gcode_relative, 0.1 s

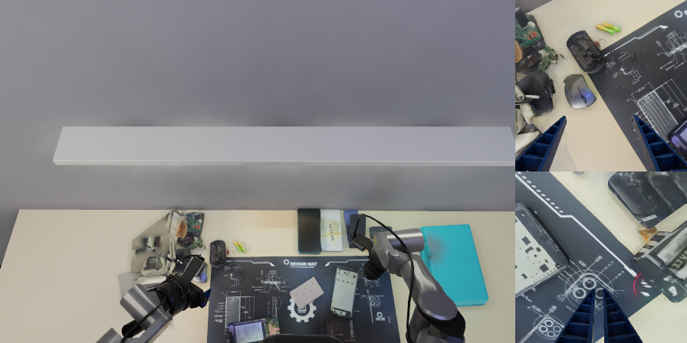R 438 -327 13, -1 2 -100, 72 -69 -2, 8. L 359 236 114, 47 -27 -84, -49 -87 0, 74. Camera 63 22 1362, 48 3 -87, 3 -100 -2

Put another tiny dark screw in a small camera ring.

T1 G91 G1 X-1.4 Y3.9 Z5.2 A0.0 B0.0 C0.0 S8.9
T2 G91 G1 X0.0 Y0.0 Z0.0 A0.0 B0.0 C0.0 S75.7
